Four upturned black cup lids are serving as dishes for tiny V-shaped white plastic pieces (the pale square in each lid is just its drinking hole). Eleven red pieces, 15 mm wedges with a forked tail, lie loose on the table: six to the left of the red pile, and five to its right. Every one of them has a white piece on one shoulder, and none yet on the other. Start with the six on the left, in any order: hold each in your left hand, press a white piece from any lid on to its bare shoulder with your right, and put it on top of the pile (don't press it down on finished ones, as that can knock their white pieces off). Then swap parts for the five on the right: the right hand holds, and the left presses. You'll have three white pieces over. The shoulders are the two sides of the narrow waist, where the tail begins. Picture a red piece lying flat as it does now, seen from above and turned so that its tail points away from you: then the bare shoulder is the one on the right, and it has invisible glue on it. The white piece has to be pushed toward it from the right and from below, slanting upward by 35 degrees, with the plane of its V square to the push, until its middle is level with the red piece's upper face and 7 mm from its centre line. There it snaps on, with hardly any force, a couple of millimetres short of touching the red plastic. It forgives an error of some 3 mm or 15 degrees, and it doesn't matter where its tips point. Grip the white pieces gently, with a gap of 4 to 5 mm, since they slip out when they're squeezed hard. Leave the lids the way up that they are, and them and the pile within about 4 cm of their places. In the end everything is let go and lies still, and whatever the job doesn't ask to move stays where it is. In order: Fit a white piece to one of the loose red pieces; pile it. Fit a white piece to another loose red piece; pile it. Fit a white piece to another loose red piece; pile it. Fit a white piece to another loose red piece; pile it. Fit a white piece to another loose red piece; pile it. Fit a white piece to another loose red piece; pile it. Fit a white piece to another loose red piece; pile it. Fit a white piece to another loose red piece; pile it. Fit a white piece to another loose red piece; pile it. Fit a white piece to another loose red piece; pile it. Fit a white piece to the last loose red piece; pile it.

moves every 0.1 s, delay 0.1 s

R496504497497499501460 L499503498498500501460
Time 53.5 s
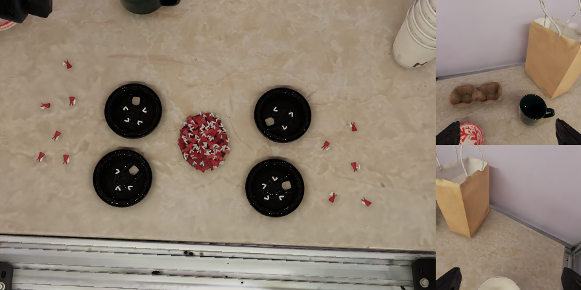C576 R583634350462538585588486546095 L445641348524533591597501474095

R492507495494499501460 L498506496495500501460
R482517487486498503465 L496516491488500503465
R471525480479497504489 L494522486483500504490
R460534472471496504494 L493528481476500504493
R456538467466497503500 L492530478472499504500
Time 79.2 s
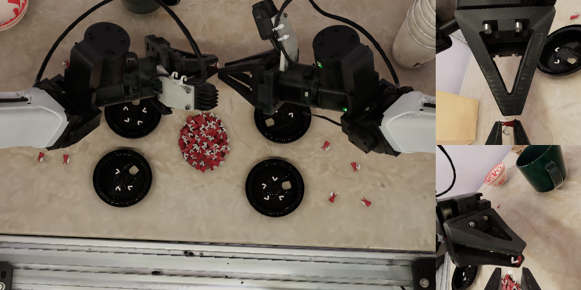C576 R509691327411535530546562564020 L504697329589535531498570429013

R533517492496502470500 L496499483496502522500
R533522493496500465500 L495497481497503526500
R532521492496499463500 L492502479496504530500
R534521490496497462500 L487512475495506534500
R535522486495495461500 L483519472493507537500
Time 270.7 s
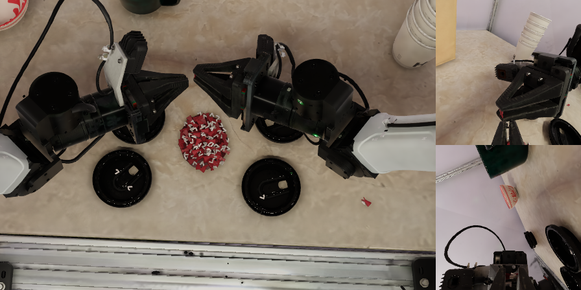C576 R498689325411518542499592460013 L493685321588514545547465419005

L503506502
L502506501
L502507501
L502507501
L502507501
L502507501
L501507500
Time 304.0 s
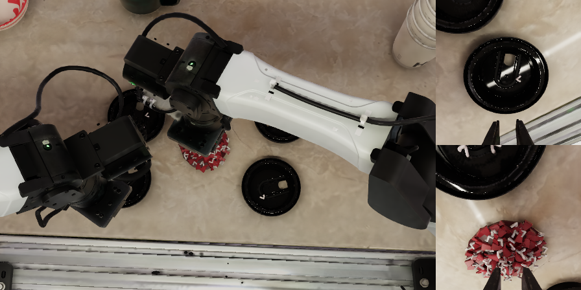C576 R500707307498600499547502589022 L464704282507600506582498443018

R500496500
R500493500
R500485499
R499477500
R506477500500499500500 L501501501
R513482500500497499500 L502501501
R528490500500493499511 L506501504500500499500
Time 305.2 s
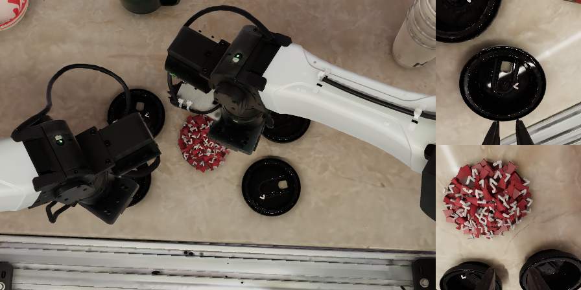C576 R517702308499600498535502594032 L467705284506600506582498443018

R528494512506482507500 L517498513502500495500
R527496509505484505500 L516498512502500496500
R531493511506483505500 L516500512502500497500
R530491513508482506500 L514503511
R527493509506484504500 L511503510
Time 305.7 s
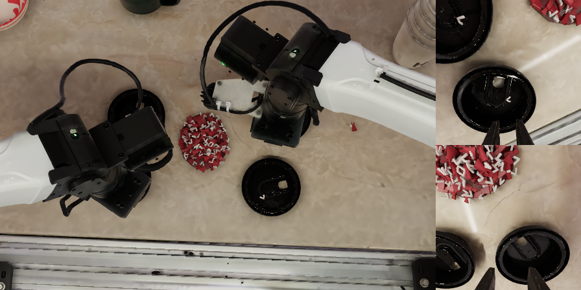C576 R528702310494600502519500598032 L471706286507600506582497443018

R532493510507483504500 L509506509501501499500
R533494512508482504500 L508507507500501500500
R530497508506484503500 L507505507
R533496509507484502500 L505505506500500500500
R532496511507482502500 L504504505
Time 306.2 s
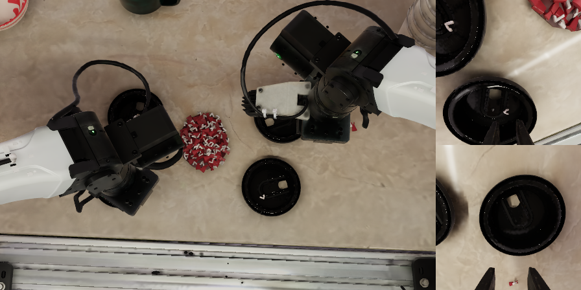C576 R541702313491599505504495600032 L472710287504600504582499443018

R529499507506484501500 L504502505
R531503507504484500500 L504502505501500499500
R526507505503485499500 L503501505
R525511503502486498500 L502502504
R520513500499489498500 L503501505500500499500
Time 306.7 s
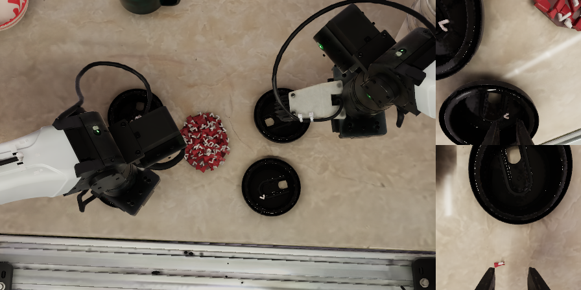C576 R554704314492599507489492599032 L472711287503600504582499443018

R513512499499491498500 L503501505
R510512499498493498500 L502501504
R509513497497494498500 L503500504
R508512497497496498500 L503499505
R508514495496497497500 L503500504
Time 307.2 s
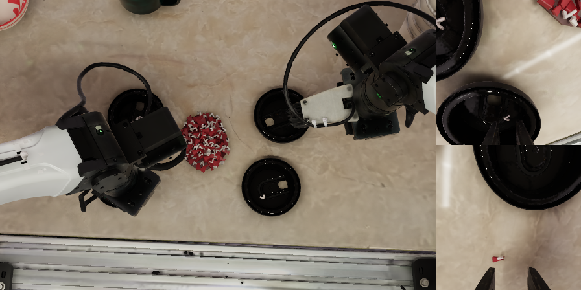C576 R557707315494600506482493598032 L471712287503600503582500443018

R506514494495498497500 L503501504500501499500
R507516493495498497500 L502501504
R506513494495498497500 L502501504
R506511494496498498500 L502501504
R505510495496499498500 L502501504500500499500
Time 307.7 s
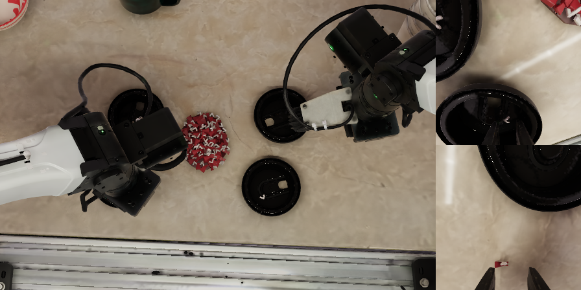C576 R557710314496600503481496598032 L471713286502600503582500443018

R505509495496499498500 L502502504
R506510495496499498500 L501503504500500500500
R505508495497499499500 L502502504
R505506496 L502500504
R505506496 L503499504
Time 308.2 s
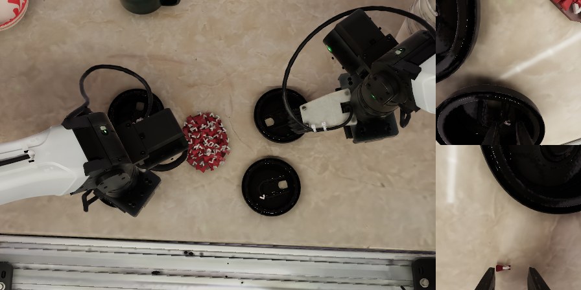C576 R558711314497600502481497598032 L471714286501600502582501443018

R505506495497499499500 L503498505
R505506495497499499500 L503498505
R504505495497499499500 L503498504
R502504496 L502499504
R501502497 L501500503
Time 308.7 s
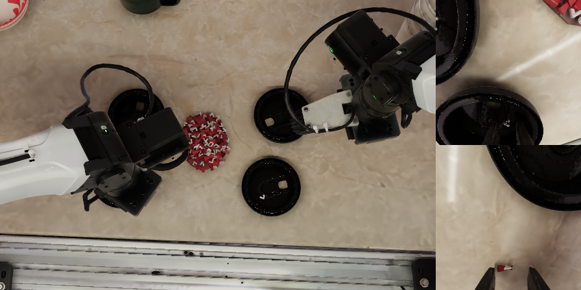C576 R559712313498600501480499598032 L472713287501600503582500443018

R500501498 L500500502
hold
hold
hold
hold
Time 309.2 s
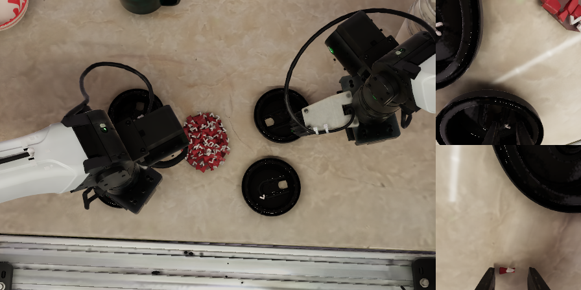C576 R559713313497600500480500598032 L472713287502600503582500443018

R500503499499500499500 L499502499499501501500
R501506498 L498505499
R502508497498500498500 L497507498498500503500
R502508498498500498500 L497509498498500503500
R501505499 L497507498498500503500
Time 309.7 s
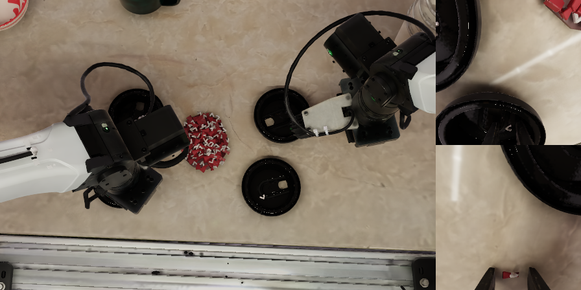C576 R559714312498600498480502598032 L472714288501600502582500443018

R500504500 L496506497
R500504500 L496506497
R500504500 L495506496498500503500
R500504500499500499495 L495506496498500503500
R500505500499500499495 L494506496498500503500
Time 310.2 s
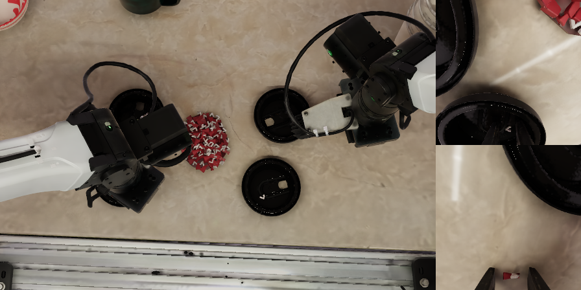C576 R559714312498600498480502598031 L472714288501600502582500442018

R500505500499500499493 L495506496
R500505500 L495506496
R501505500499500498484 L495506497499500502489
R501505499499500498486 L496506497499500502489
R501504499499500498491 L495506496499500502493
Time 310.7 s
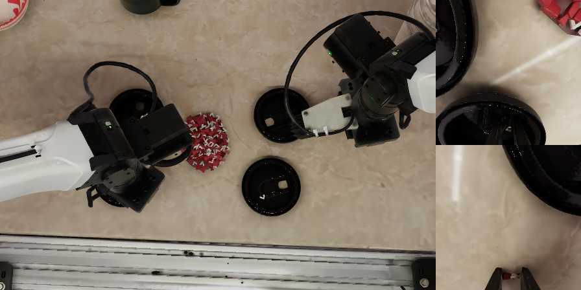C576 R559714312498600498480502598014 L472714288501600502582501442005

R501503500 L495506496
R501503500 L495506496
R501503499 L494506496
R500492500500500499500 L495496496
R499482501501500500500 L496486497499500500500
R499464501 L497468497
R498445503 L498451498
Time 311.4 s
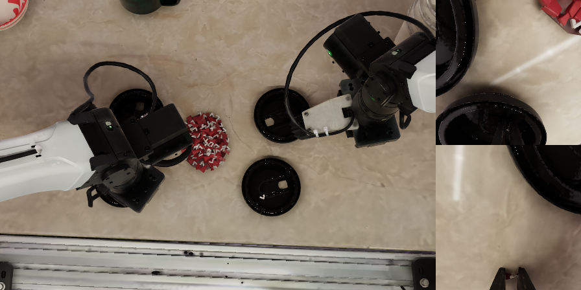C576 R560713311500600496480504598014 L472714287500600501582501442005

R495441505504503502500 L501445501501500497500
R495445503505506504500 L502446503503499494500
R491462498505516507500 L499459504504499491500
R485475498506525510500 L499471506504499487500
R474480502508537517500 L504476512507499482500
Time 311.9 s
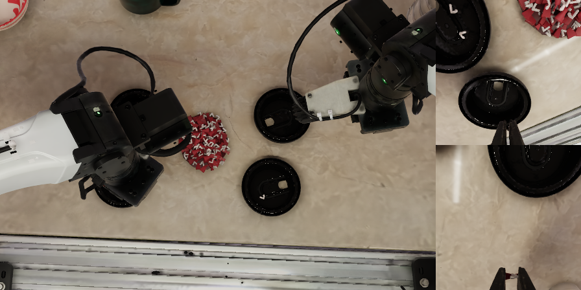C576 R558700314496600500489499599014 L473702289504600502582498443005

R465482505510544522500 L507480514508499477500
R458483506509549528500 L512480518511499474500
R454481510508551532500 L517479521512500471500
R452480513505551535500 L521477523514501470500
R451478515503551538500 L523476524515501469500
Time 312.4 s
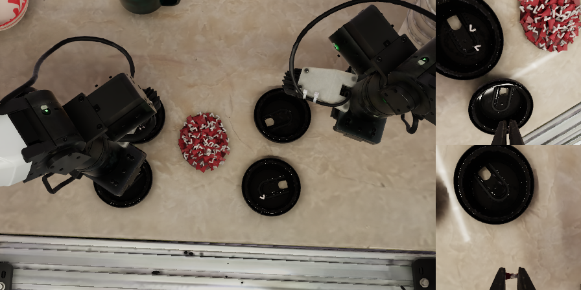C576 R548699314477596515541496591014 L472700294525596509582483445005

R449476515500549541500 L524474524517502469500
R449474515498548543500 L524472524518502469500
R447471516495545546500 L524470525519503469500
R446469516493544548500 L525468527520503469500
R446467516490541549500 L525467527521503469500
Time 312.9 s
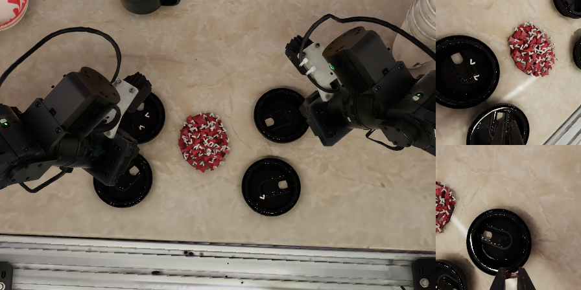C576 R536700316455584529580524555014 L475699300550584520576469443005

R446464516488538551500 L525465527522503469500
R445463516485535552500 L524462527523504469500
R446465515483532553500 L524458527525504469500
R447468513479528553500 L524456528526504470500
R448466512477525553500 L524456526527504470500
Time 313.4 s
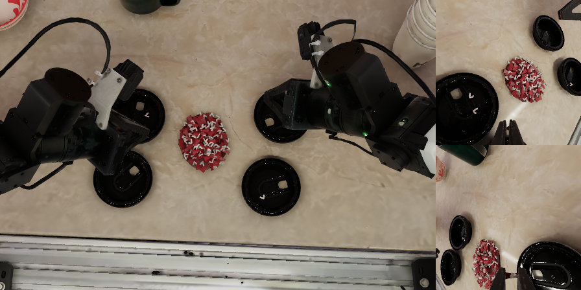C576 R523698319434563540572569511014 L479697307570564532566460436005

R448462512475521554500 L523458526527504471500
R448458511474519555500 L521461525527504472500
R450458509475514552500 L522460525527504474500
R452459507476510549500 L525457525527504475500
R459458506482506541500 L526457523525503478500
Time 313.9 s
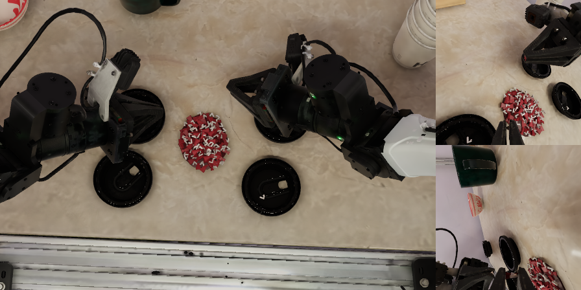C576 R509699323419540543529591469014 L485696315582541540556459427005

R463456507488504534500 L526458520522503481500
R469452507496502527500 L522458515518502485500
R474453506501501521500 L520456513515502487500
R481461503503500515500 L515458509513502489500
R485467501504500512500 L511464506511501491500
